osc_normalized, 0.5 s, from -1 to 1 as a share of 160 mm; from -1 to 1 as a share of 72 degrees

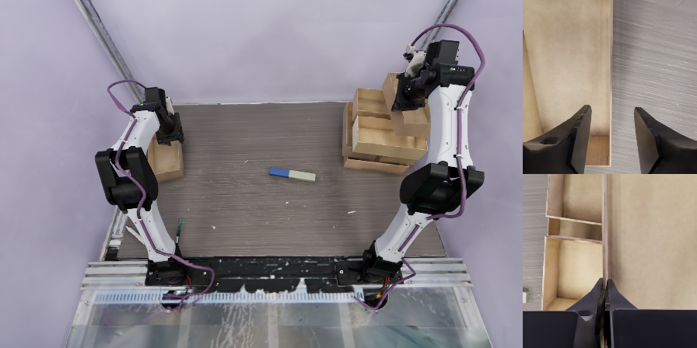R 454 -394 270, 64 -3 -77, -5 -100 -1, 3. L 465 363 102, 45 11 -89, 23 -97 0, 42. Camera -113 16 856, 49 2 -87, 0 -100 -3

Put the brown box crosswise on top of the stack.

[0.034, -0.062, -0.121, 0.003, 0.015, -0.017, 1.00, 0.000, 0.000, 0.000, 0.000, 0.000, 0.000, 0.06]
